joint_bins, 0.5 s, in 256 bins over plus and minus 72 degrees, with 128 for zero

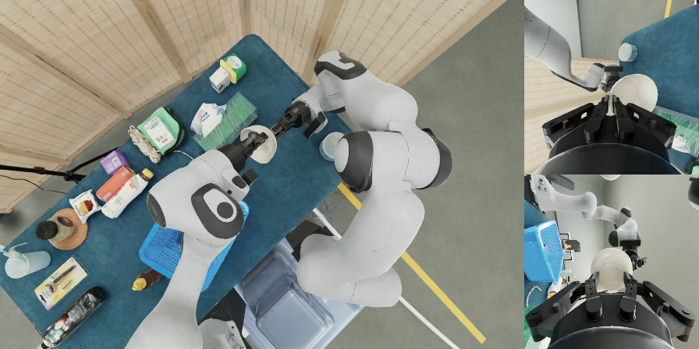R joints -48 44 7 -106 58 49 76, 424 -346 260, -8 90 43, 4 -43 90, 49. L joints -7 7 -44 -119 -68 155 137, 418 -298 347, 8 -79 -60, -5 60 -80, 9. Camera 288 -201 1016, 8 -6 -99, -62 -79 0

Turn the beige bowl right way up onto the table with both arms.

128 128 128 128 128 128 128 117 128 128 128 128 127 128 129 1
